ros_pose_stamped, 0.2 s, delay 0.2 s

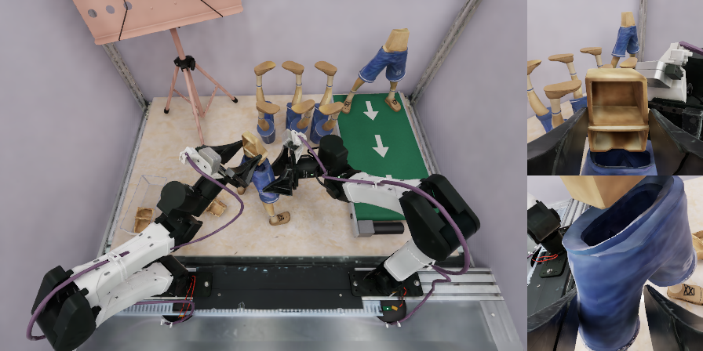R 246 36 197, -6 100 -2, 96 5 -29, 59. L 260 77 326, 67 -66 35, -70 -72 -2, 55. Camera -117 19 860, 50 3 -87, 0 -100 -4
right_pose: {position: {x: 0.2461, y: 0.0364, z: 0.1975}, orientation: {x: -0.560, y: -0.445, z: -0.400, w: 0.573}}
right_gripper: {position: 0.0587}
left_pose: {position: {x: 0.2596, y: 0.0766, z: 0.3261}, orientation: {x: 0.525, y: -0.220, z: 0.764, w: 0.305}}
left_gripper: {position: 0.0548}

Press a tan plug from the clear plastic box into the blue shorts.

right_pose: {position: {x: 0.2482, y: 0.0354, z: 0.1955}, orientation: {x: -0.564, y: -0.442, z: -0.402, w: 0.570}}
right_gripper: {position: 0.0181}
left_pose: {position: {x: 0.2558, y: 0.0780, z: 0.3287}, orientation: {x: 0.506, y: -0.204, z: 0.775, w: 0.319}}
left_gripper: {position: 0.0143}
